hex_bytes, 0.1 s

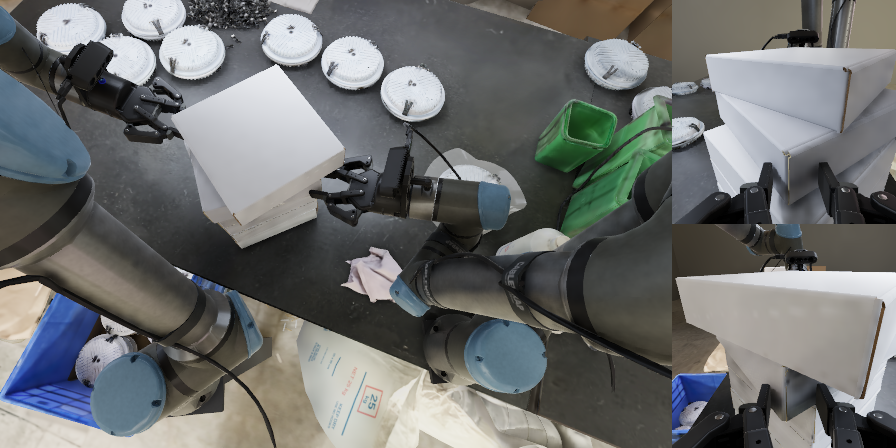R -10 531 260, -93 25 26, 27 1 96, 43. L -267 524 376, 93 26 -26, -27 1 -96, 42. Camera 765, 4 95 32, 100 -4 0

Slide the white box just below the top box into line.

80A81C8178008008008657F98047E5800800800867
